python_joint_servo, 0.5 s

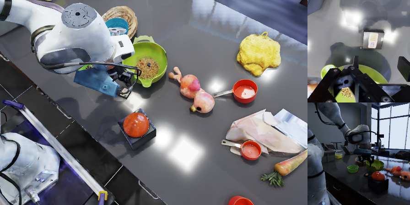R joints -32 -22 23 -160 24 148 -44, 402 -69 102, 18 3 -98, -26 96 -2, 66. Camera 172 -426 723, 34 29 -89, 63 -77 -1
arm.servo_j([-0.550, -0.383, 0.405, -2.792, 0.416, 2.588, -0.775])
arm.gripper.move(0.066)

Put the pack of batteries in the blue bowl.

arm.servo_j([-0.489, -0.319, 0.353, -2.856, 0.531, 2.736, -0.880])
